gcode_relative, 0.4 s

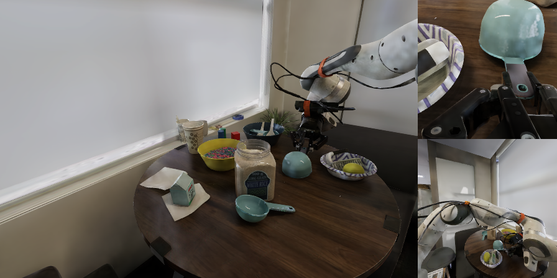R 561 -75 28, -19 84 -50, 98 21 -1, 22. Camera 293 622 393, 68 -62 -38, -70 -71 -8

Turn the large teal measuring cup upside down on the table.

G91 G1 X0.4 Y0.0 Z-0.7 A0.0 B0.3 C-0.1 S45.6
